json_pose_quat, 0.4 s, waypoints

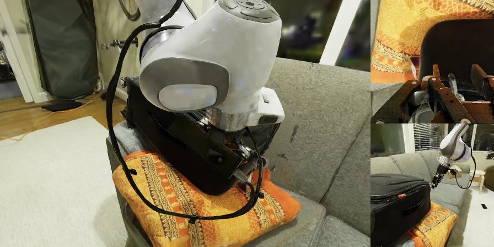R 653 -101 303, 34 25 -91, -6 97 24, 47. Camera 325 -311 593, 61 63 -47, 73 -68 4
{"arm": {"position": [0.653, -0.101, 0.303], "rotation": [0.173, -0.011, 0.977, 0.127], "gripper": 0.047}}

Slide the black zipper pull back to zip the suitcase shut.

{"arm": {"position": [0.653, -0.101, 0.302], "gripper": 0.000}}
